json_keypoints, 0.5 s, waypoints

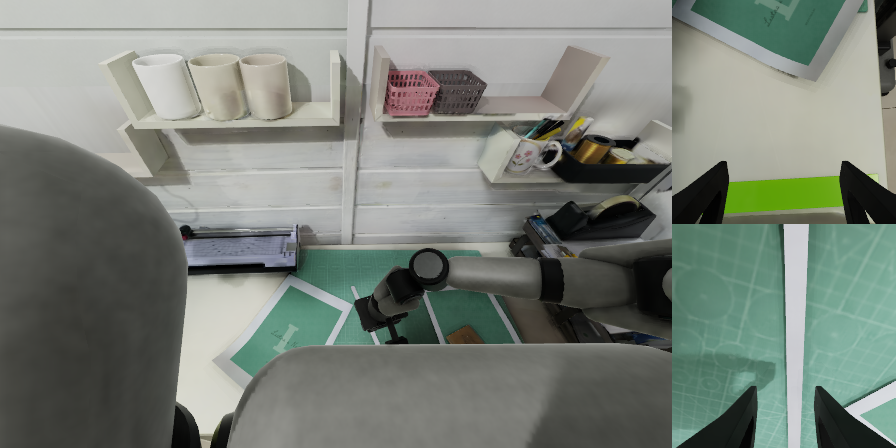R 330 -39 48, 14 3 -99, -29 96 -1, 30. L 298 428 270, -2 -54 -84, -100 2 1, 60. Base. Camera 62 60 656, 70 -1 -71, -1 -100 0
{"right": {"points": [312.8, -42.6, 166.5, 337.0, -62.5, 48.0, 322.5, -15.0, 47.5]}, "left": {"points": [300.9, 492.9, 370.7, 258.2, 429.3, 270.2, 337.9, 427.4, 269.1]}, "base": [0.0, 0.0, 0.000]}

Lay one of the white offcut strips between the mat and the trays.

{"right": {"points": [316.1, -37.3, 139.1, 341.4, -58.1, 21.0, 326.3, -10.8, 19.9]}, "left": {"points": [301.0, 492.8, 370.8, 258.0, 429.3, 270.2, 338.2, 427.4, 269.1]}}
